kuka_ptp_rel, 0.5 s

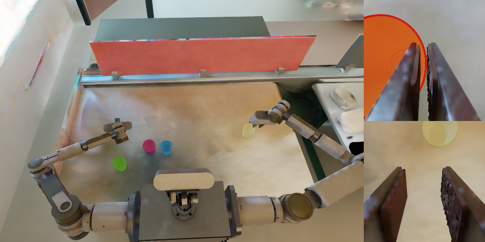R joints 5 22 -112 -95 -81 -132, 496 -446 277, 26 5 -97, -4 -100 -6, 26. L joints 18 46 -104 -43 81 -76, 580 374 156, 46 23 -86, 21 -97 -15, 4. Camera -141 16 1335, 54 -3 -84, -4 -100 1

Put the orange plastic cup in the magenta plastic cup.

R: PTP_REL {A1 -19.45, A2 -5.93, A3 3.23, A4 -19.71, A5 26.92, A6 3.20}
R: GRIP(26.5)
L: PTP_REL {A1 -2.83, A2 15.82, A3 -2.61, A4 -2.39, A5 14.84, A6 -14.12}
L: GRIP(0.0)
